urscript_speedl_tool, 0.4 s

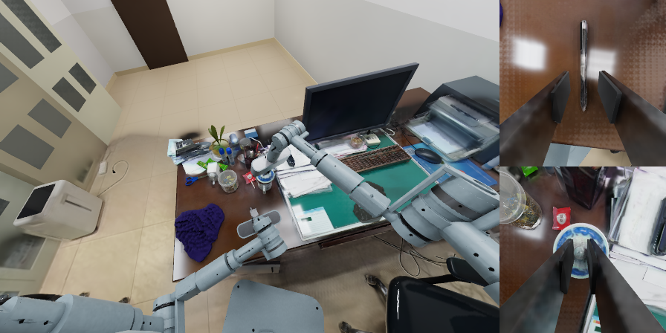R -4 657 448, -16 94 31, 89 0 47, 17. L -54 753 239, -11 95 31, 93 0 35, 38. Base. Head 14 54. Camera 777, -9 80 59, 99 12 0

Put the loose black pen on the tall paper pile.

speedl(in_tool([-0.002, 0.001, 0.010, 0.00, -0.01, 0.01]), a=5) # right
rq_move(225) # right
speedl(in_tool([-0.026, 0.001, 0.058, 0.00, -0.01, 0.00]), a=5) # left
rq_move(150) # left
set_base([0.000, 0.000, 0.000])
set_head([0.00, 0.00])
